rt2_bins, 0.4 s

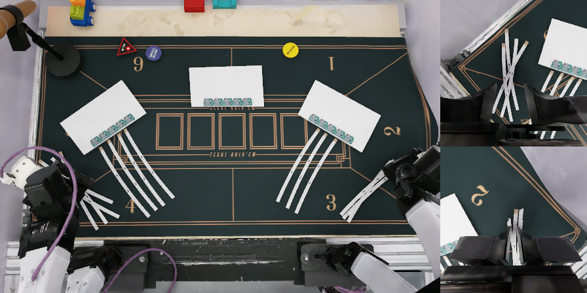R 246 -488 24, 38 -51 -77, -80 -60 0, 15. L 195 411 59, 36 52 -77, 80 -60 -3, 65. Camera 209 17 813, 12 -1 -99, -1 -100 1

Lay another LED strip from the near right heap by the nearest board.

0 128 128 127 128 128 128 215 124 137 130 128 127 137 77
